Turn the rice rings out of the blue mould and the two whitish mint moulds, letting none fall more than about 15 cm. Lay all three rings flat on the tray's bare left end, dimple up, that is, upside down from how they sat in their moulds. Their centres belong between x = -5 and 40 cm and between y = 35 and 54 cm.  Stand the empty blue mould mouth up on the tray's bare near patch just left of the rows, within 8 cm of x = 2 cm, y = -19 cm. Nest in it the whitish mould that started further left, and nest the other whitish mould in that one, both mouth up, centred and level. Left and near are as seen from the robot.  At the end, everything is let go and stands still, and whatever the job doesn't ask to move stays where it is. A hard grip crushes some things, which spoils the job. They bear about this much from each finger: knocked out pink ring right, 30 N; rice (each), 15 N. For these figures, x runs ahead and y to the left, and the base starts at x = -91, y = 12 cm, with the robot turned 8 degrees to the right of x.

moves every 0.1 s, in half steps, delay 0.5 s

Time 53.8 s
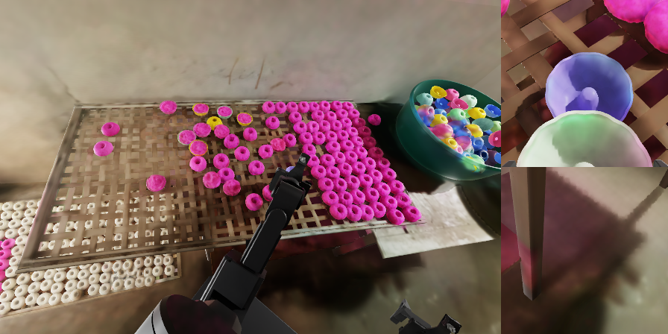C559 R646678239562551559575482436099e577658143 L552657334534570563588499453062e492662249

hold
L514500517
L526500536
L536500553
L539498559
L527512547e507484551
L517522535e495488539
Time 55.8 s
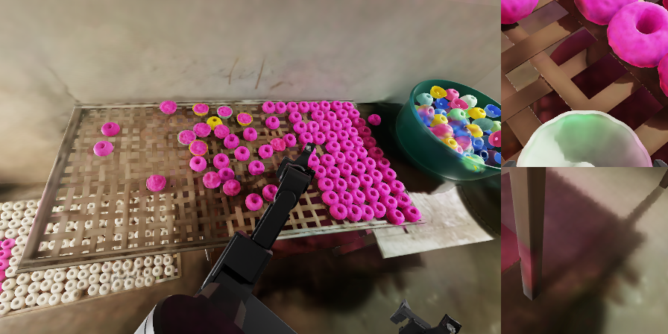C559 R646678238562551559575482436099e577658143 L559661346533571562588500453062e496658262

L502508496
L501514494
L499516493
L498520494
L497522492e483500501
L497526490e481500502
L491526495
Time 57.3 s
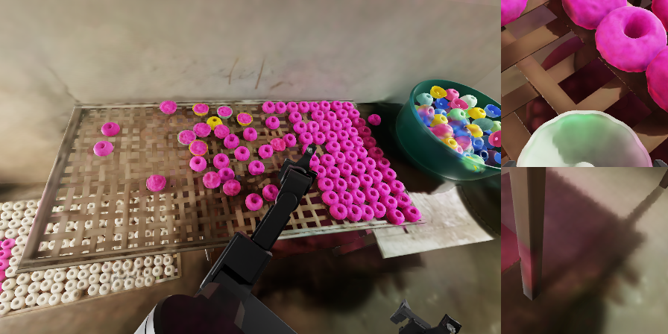C559 R646678238562551559575482436099e577658143 L561663346535569563588499452062e495658262

L494506499
L497504500
hold
hold
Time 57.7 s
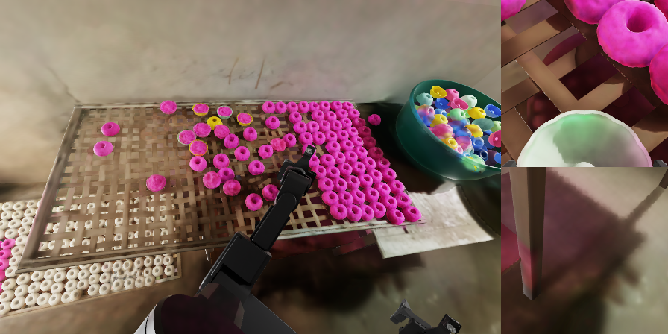C559 R646678238562551559575482436099e577658143 L561664346535570563588499452062e494658262

hold
L498504501
L498506501
L499506498
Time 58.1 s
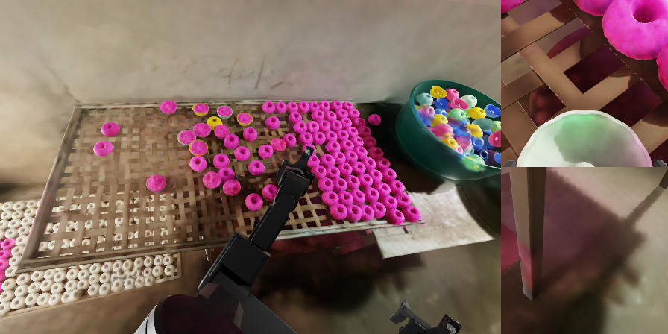C559 R646678238562551559575482436099e577658143 L560665346534570563588500453062e493659262

L499506498
L499506498
L499506498
L499506498
L499506498
L499504498
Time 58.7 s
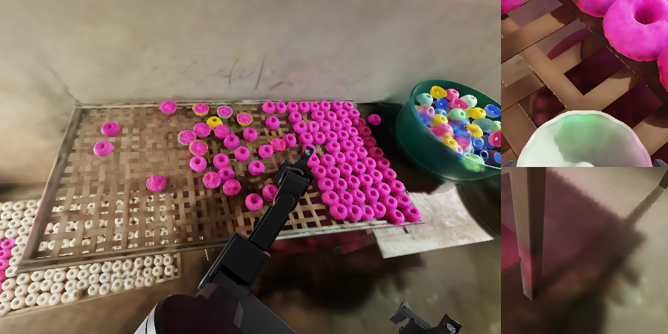C559 R646678238562551559575482436099e577658143 L560665346534570563588500453062e493659262

L499504498
L499504498
L499504498
L499504498
L499504498
L499504498
L499504498
L499504498
L499504498500498500519
L500504497500498500519
L502498499500500500512
L505476506
L506474508505500496500
L508476507
L503446500
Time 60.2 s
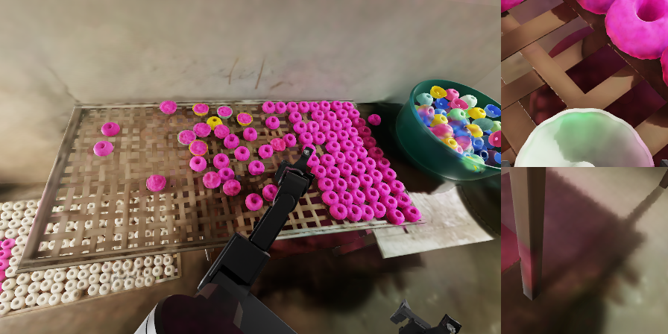C559 R646678238562551559575482436099e577658143 L559667346533571562588500453074e493659261

L498420491
L472398504508498497500
L449398512510494497500
L417424553512488496500
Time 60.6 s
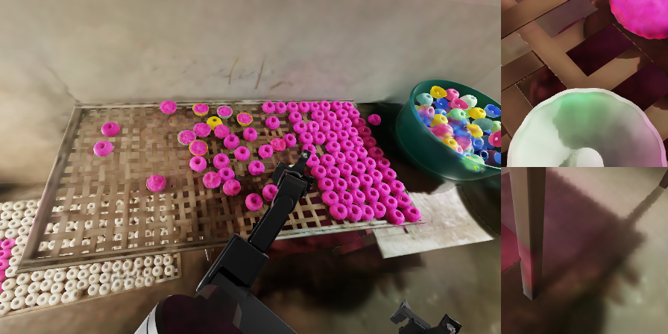C559 R646678238562551559575482436099e577658143 L559669345532572561588500453080e493659261

L398448588509484495500
L391468604507480499500
L395482606506480501500
L397502596500482500500
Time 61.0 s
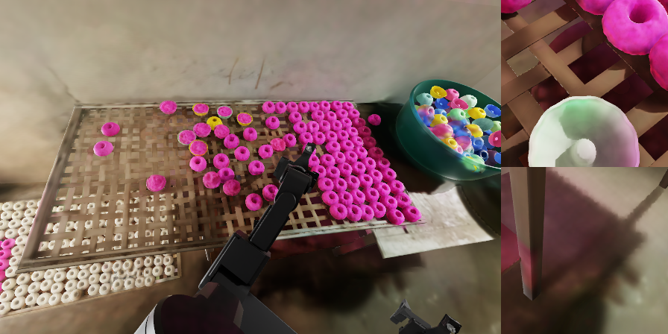C559 R646678238562551559575482436099e577658143 L558659343533573560588499453080e494658262

L390510594498482501500
L386510582497480502500
L385512570494480502500
L393514561494484499500
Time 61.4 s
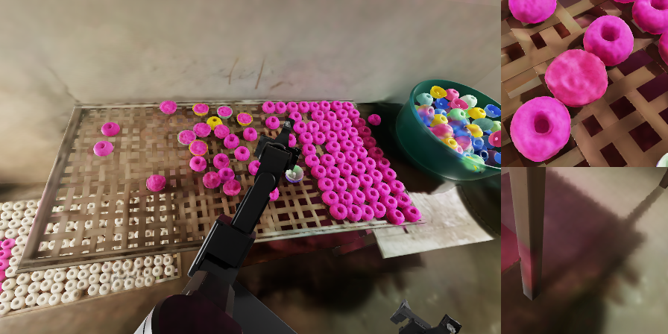C559 R646678238562551559575482436099e577658143 L539646359528567569593500462080e485655271

L395516560496484501500
L403518558494484502500
L416520558493486501500
L439524565493490501500
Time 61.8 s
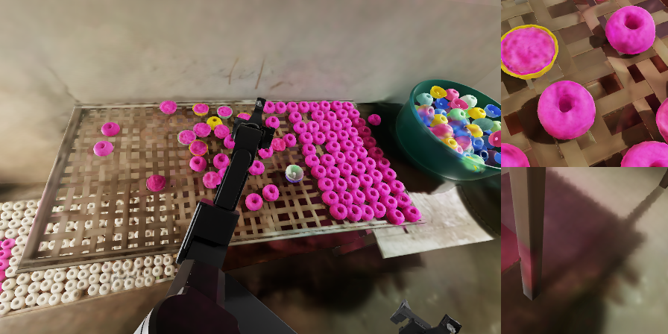C559 R646678238562551559575482436099e577658143 L519646375520566572596500474080e477650279

L453530570492494499500
L479540557492498499500
L491548543490498500500
L498542520491498502500
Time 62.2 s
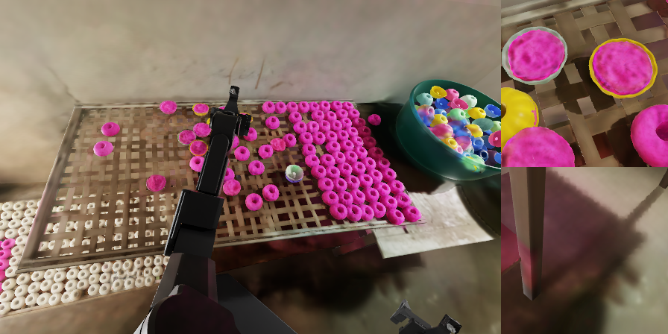C559 R646678238562551559575482436099e577658143 L501647386512567573599501483080e470646284

L499526506494500502500
L497508500
L497506500
L497506500
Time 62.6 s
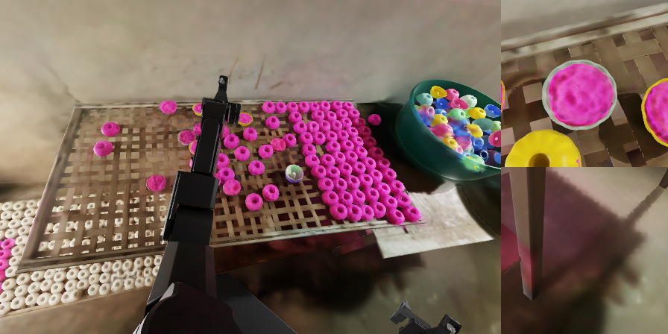C559 R646678238562551559575482436099e577658143 L494650398510567573599499487080e468640291

L497506500
L496506501
L496504501
L496500501
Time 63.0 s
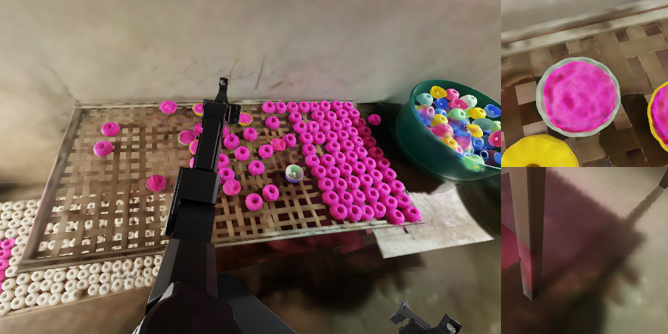C559 R646678238562551559575482436099e577658143 L494654400510570571599499487080e469639292

hold
hold
hold
hold
L500516523
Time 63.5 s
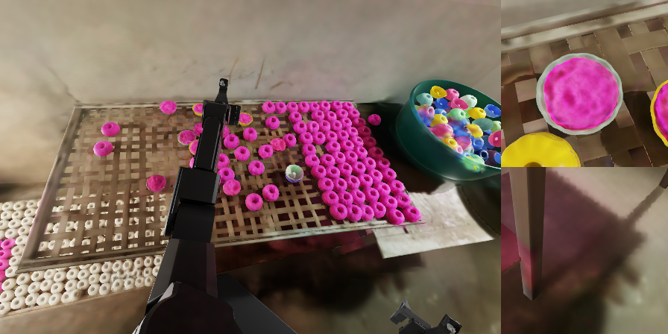C559 R646678238562551559575482436099e577658143 L494655400510570570599499487080e469639293

L500532546
L501542550
L501544543494498499500
L502544529493498501500
L502540522493500501500
L504528518
L500524516
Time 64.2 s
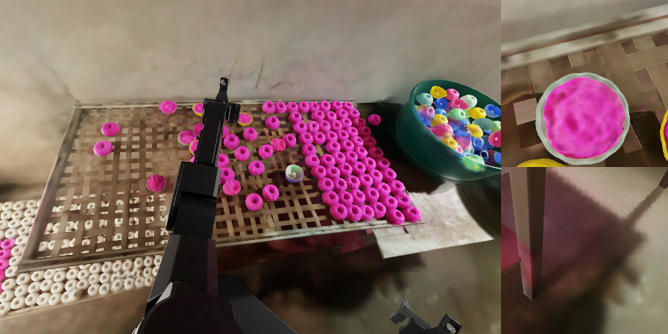C559 R646678238562551559575482436099e577658143 L494658406510569572599500486080e470636296

L502514509
L501508502
hold
hold
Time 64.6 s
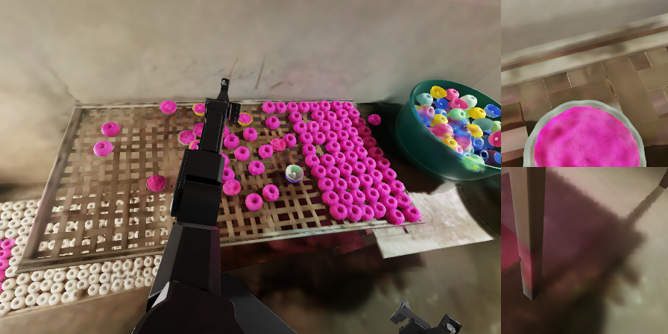C559 R646678238562551559575482436099e577658143 L495664413510570571599500486080e473630302

hold
hold
hold
hold
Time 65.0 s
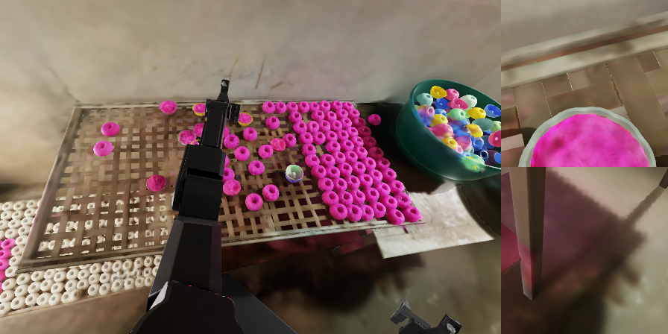C559 R646678238562551559575482436099e577658143 L495667414510571570599500487080e474627304

L501496502
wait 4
L501500502
L502502506
L501500504
hold
L499500498500500500495
L500500500500500500495
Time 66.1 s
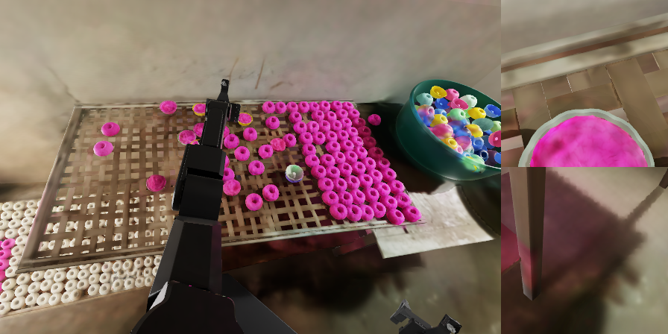C559 R646678238562551559575482436099e577658143 L495667414510571570599500487080e474627305

L500500500500500500494
L499502498500500500494
L499500498500500500494
L499500498500500500494
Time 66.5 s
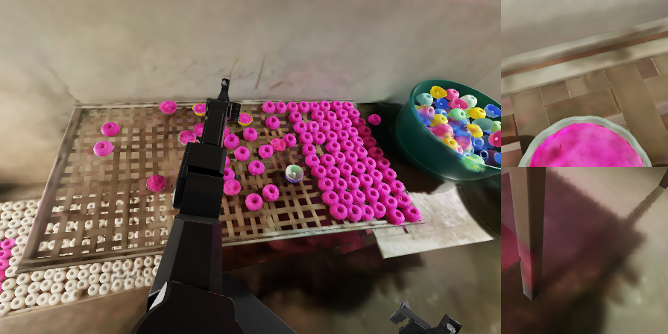C559 R646678238562551559575482436099e577658143 L495667415510570570599499487080e474626305

L500498500500500500494
L501498502502500499494
hold
hold
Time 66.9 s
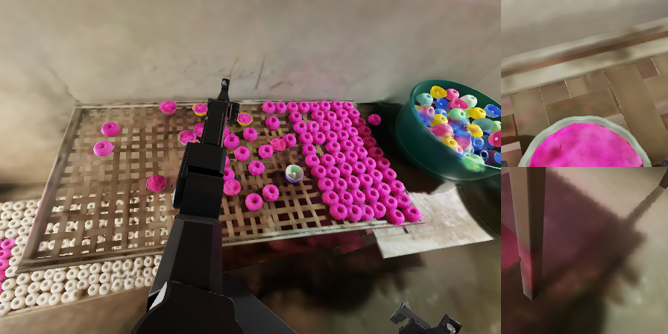C559 R646678238562551559575482436099e577658143 L495667415510570570599499487069e474626305

hold
hold
hold
hold
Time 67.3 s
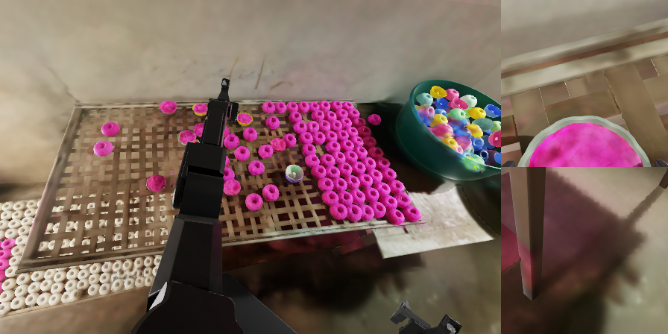C559 R646678238562551559575482436099e577658143 L495667415510570570599499487063e474626305

hold
L499478486500500500495
L496456472500500500507
L493430462
L497414457507500499500
L478424449509508511500
L454442442507514522500
L423466441503518533500
L408464451503518539500
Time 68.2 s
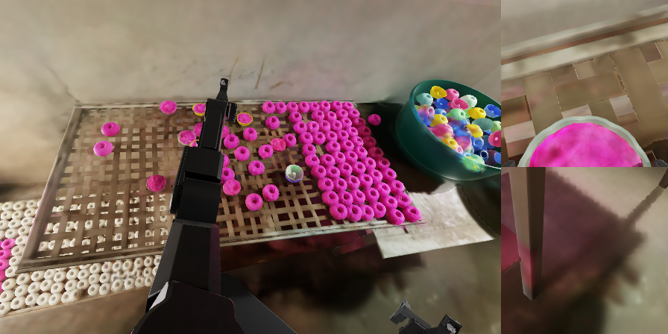C559 R646678238562551559575482436099e577658143 L493664411509573568599501487063e471629302

L408462458501520540500
L415468457498524540500
L413480454494524541500
L412482453492526542500
